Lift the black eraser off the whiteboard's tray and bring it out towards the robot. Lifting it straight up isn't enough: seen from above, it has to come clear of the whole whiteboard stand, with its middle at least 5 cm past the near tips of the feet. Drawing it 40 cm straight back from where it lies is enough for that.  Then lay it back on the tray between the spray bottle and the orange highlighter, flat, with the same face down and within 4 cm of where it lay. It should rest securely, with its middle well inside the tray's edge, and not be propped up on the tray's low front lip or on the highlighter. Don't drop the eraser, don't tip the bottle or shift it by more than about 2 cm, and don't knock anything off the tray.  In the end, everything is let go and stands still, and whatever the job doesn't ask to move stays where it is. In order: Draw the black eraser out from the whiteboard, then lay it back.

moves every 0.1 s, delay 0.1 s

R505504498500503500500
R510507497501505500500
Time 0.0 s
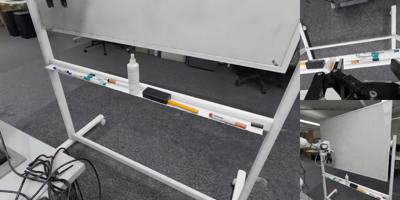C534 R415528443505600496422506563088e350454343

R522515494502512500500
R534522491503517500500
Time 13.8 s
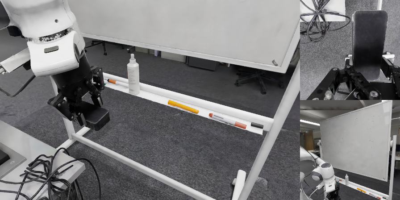C534 R462573346510598516547481586053e350453346

R492500501
R496499502
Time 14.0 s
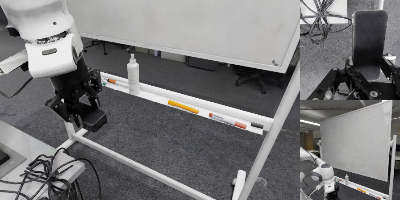C534 R460573346509598516548482586053e350453346

R499499502
R500499502
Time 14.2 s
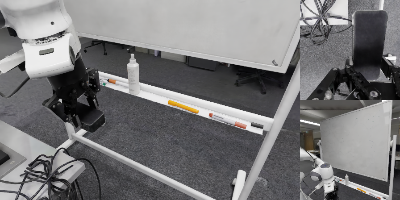C534 R460573346509598516548482586053e349454346

R501500502
hold
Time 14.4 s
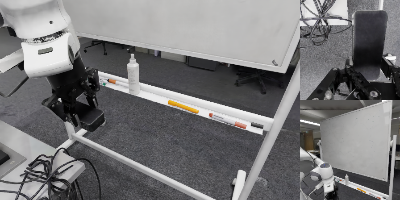C534 R460573346509598516548482586053e348454346

hold
hold
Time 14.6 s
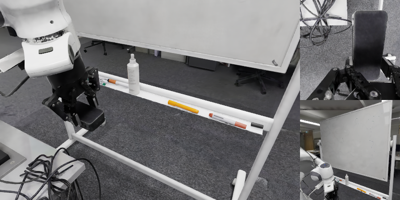C534 R460573347509598516548482586053e348454345

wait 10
R504503505
R507504510
R514508523
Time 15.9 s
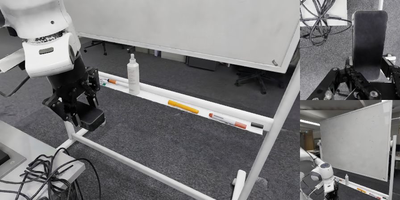C534 R459573347509598516548482586053e349454345

R522511533
R525512535
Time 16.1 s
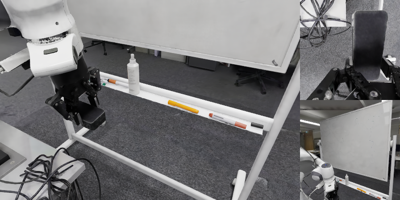C534 R461574351508598516548482586053e351453346

R528514538
R529515539
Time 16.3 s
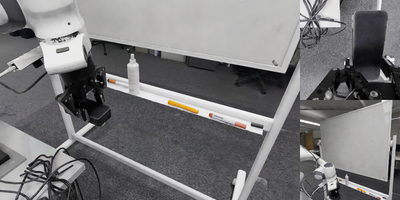C534 R463576357508598516547482586053e355453347

R531515541
R526512532
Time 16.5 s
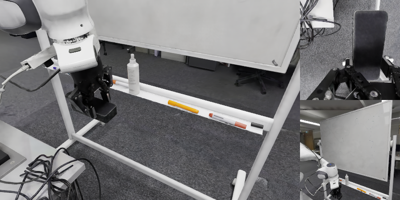C534 R466578362508598516547482586053e360453349

R526513533
R527513534
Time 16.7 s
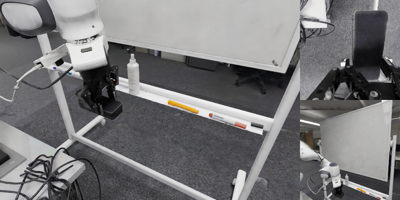C534 R468579366508599515547483587053e363453350

R529514539
R525512533
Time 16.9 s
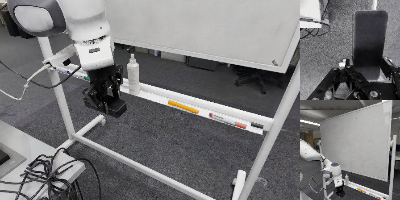C534 R472581372508598515547483586053e369453353

R526513534
R527513536
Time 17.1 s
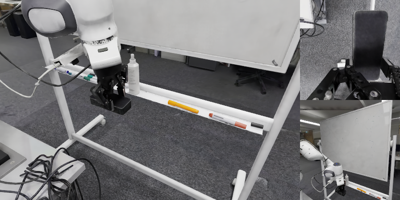C534 R474583377507599515547483587053e372453355

R530514540
R526512533
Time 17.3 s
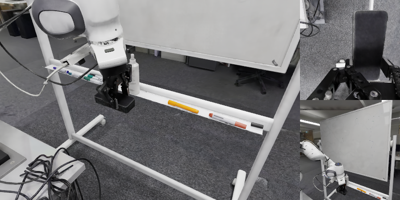C534 R477585382508599515547483587053e376454358

R526513535
R527514536
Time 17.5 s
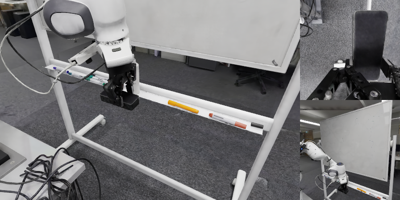C534 R479586386507599515547483587053e379455360

R530514541
R526512534
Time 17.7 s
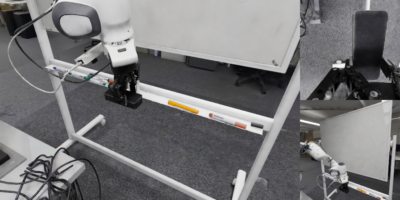C534 R482588392507599515547483587053e384456364

R526513535
R527514537
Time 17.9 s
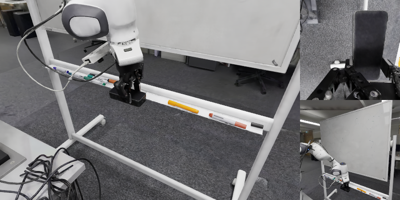C534 R485590395507599515547484587053e386457366

R530514541
R526511535
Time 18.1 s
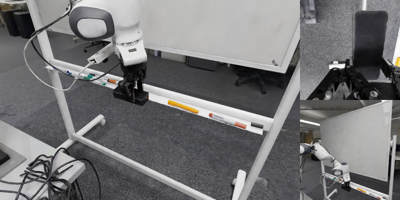C534 R488592401507599514547484587053e390460369

R526513536
R527513538501502499490
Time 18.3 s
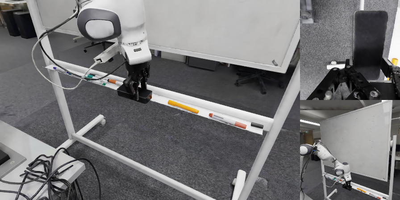C534 R490593405507599514547484587053e393461371

R530514542502502499490
R525512536502502499490
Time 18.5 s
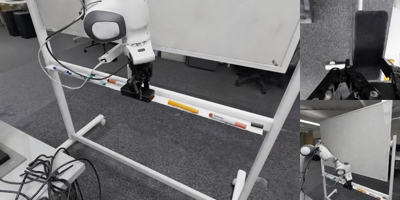C534 R493595411508599514547484587053e396464375

R526513537
R526513538
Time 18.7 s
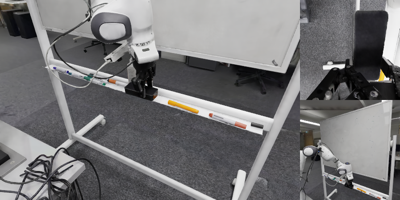C534 R496597415508599514547484587053e399466377

R528513543502502499490
R523511536
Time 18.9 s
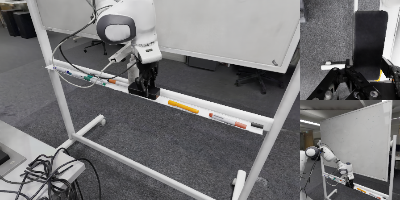C534 R499599421509599514547484587053e402469380

R523512537
R524513538
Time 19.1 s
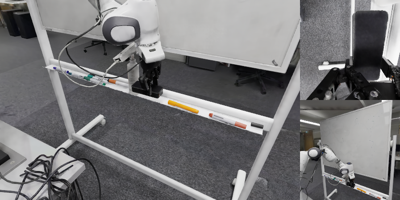C534 R501600425509599514547483587053e404471382

R521510531
R518511527
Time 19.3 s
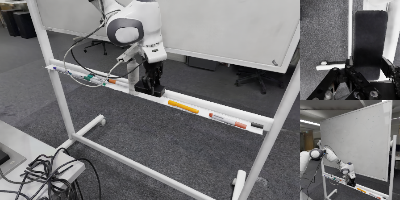C534 R505602431510599514547483586053e407474385

R515511522
R512513517
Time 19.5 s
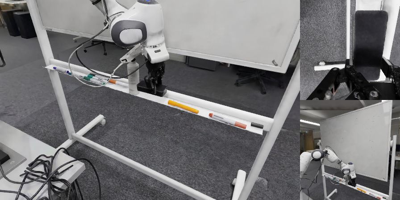C534 R506604433510599514547483586053e408476387

R510515515
R508517512
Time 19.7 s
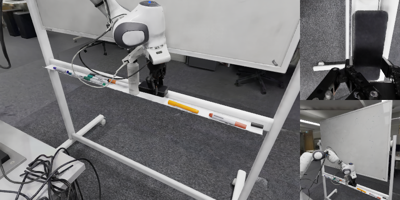C534 R508607435510599514547483587053e410479388

R506517510
R506513508
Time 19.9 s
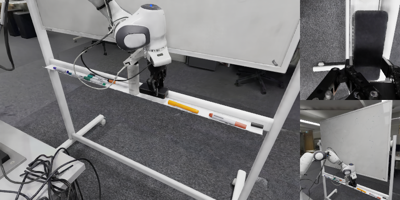C534 R508610436509599513547484587053e411481389

R506510507503502500490
R506508507503502500490
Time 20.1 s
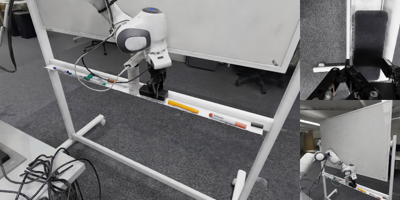C534 R508612436508599513547485587053e412482390

R506507507503502500490
R506505507504502499490
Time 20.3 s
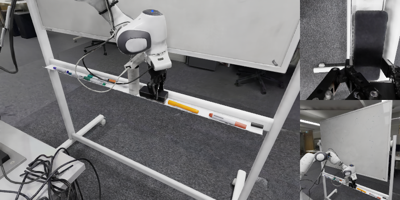C534 R508613436508599512547485587053e413483390

R506504507504502499490
R506504507504502499490
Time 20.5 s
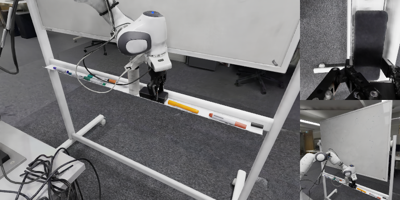C534 R508614436508599512547485587053e413484391

R506504506504502499490
R506504506504501499490
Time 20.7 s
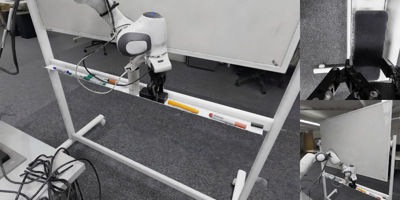C534 R508615436508599512548485587053e413484391

R507503506504501499490
R507501506504501499490
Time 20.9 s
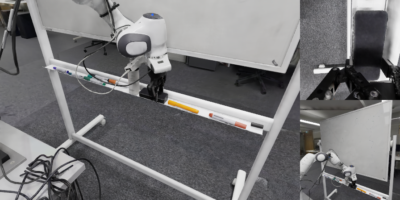C534 R508615436508599512548485587053e414484391

R506501505504501499490
R506501505504501499490
R506501505504501499490
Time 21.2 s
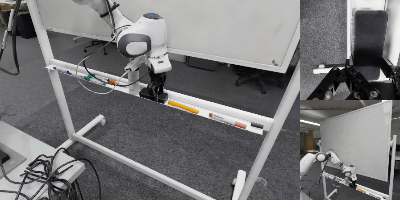C534 R508615437508599513548485586053e414484391

R505501504
R504500502
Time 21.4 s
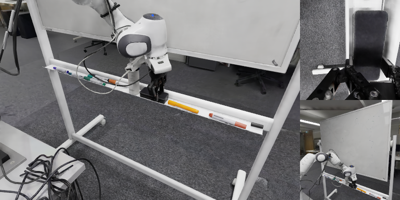C534 R509615437509599515549483586053e414485391

R502500501
hold
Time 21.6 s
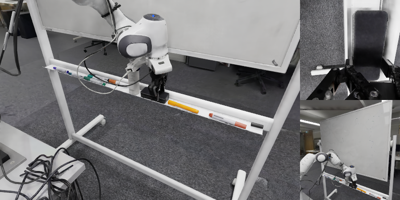C534 R509615438509598516549482586053e415485390

hold
hold
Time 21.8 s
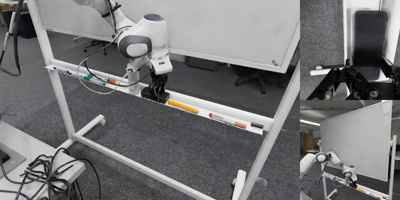C534 R509615438509598516548482586053e415485390

hold
R499500500499500500535
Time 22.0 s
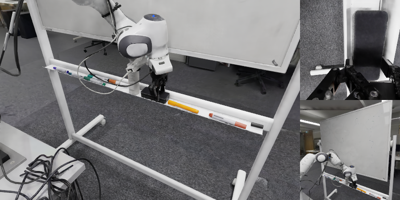C534 R509615438509598516548482586053e415485390

R499500500499500500535
R499500500499500500535
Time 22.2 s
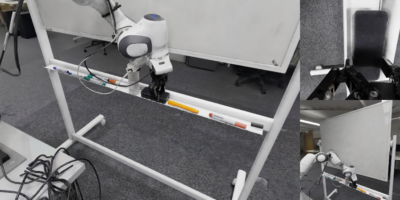C534 R509616438509598516548482586057e415485390

R500499500499500500527
R500490499500500500518
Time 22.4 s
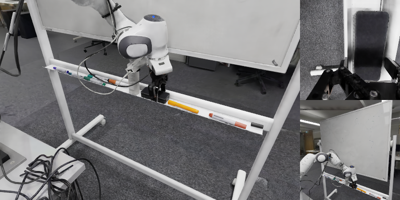C534 R509616438508598516548482586079e415485390

R499482497500500500510
R494469490
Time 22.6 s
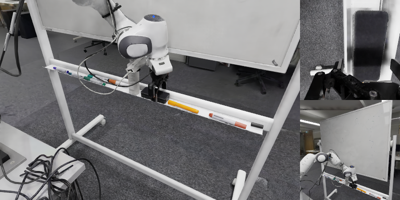C534 R510616438509598516548482586087e415485390

R489456482
R480444471
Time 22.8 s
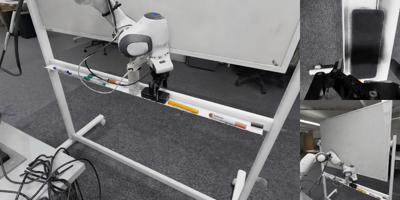C534 R511612438511598517548480585088e414483389

R471437461
R468444461498500503500
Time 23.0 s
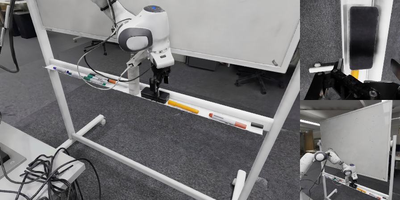C534 R511606436511598517548479585088e412480388

R467455465498499503500
R471472474498499503500
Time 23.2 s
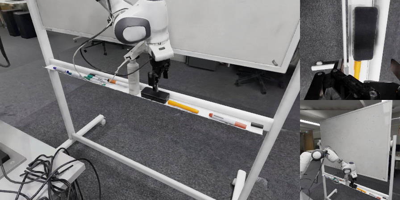C534 R510598432511598517549479585088e408475385

R475486481498499503500
R480494486497499503500
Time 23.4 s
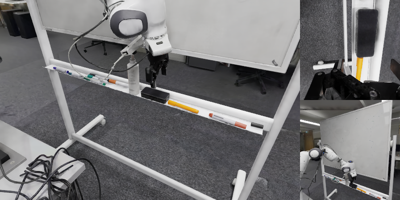C534 R507594429511598518549479585088e405471382

R483497488497499503500
R485497489498499502500
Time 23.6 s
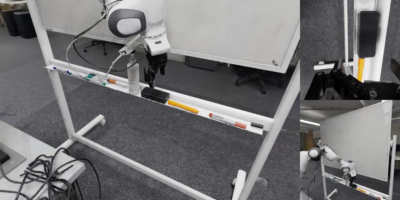C534 R506594429511598517548480585088e404471382

R486496490498500502500
R488495491
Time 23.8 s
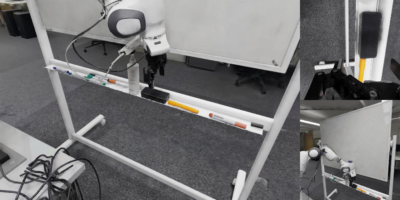C534 R505594428510598517548481585088e403470382

R491494494
R495495497
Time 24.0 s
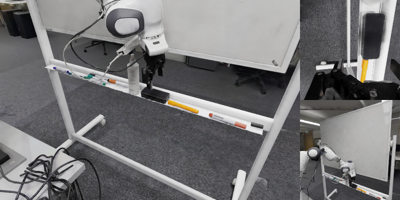C534 R504594427509598516548482586088e403470381

R498498499
hold
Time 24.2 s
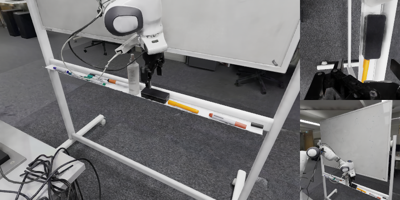C534 R503592426509598516548482586088e402469380

R501502502
R502503502
